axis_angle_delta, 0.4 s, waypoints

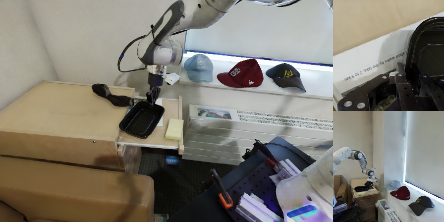R 646 82 -3, -16 22 -96, -57 77 28, 12. Camera 81 410 506, 62 -46 -64, -55 -83 7

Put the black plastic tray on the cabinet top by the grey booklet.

position: -0.7 0.0 8.5; rotation: -0.21 0.02 -0.98 1.4; gripper: 0.0
